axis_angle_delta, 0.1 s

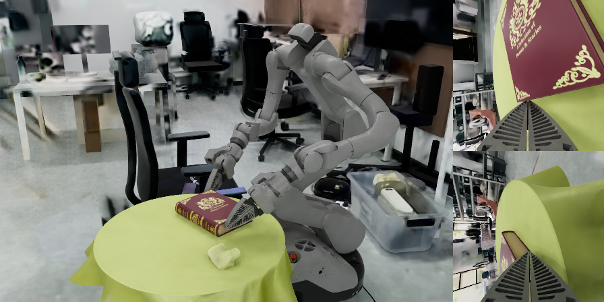R 530 250 25, 67 55 -50, -38 -33 -87, 0. L 543 519 38, 81 -1 -58, -58 2 -81, 0. Camera 970 1691 748, -32 -88 -34, -94 34 0

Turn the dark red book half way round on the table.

right position: -2.0 0.3 0.3; rotation: 0.23 0.27 -0.93 2.1; gripper: 0.0
left position: 2.4 -0.3 0.7; rotation: -0.01 -0.01 -1.00 4.6
